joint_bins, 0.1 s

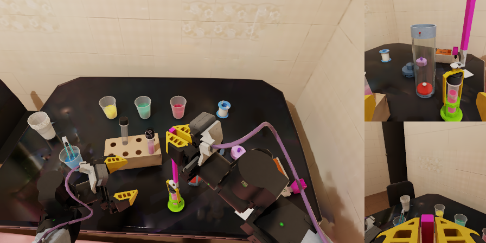R joints 49 51 54 2 0 0, 217 5 414, 65 76 9, 76 -65 0, 10. L joints 14 51 9 37 75 4, 224 139 192, 47 -88 -2, -88 -47 0, 93. Camera -61 -31 788, 64 4 -77, 7 -100 0

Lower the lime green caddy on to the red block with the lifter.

128 129 129 127 128 128 0 128 128 128 128 128 128 255
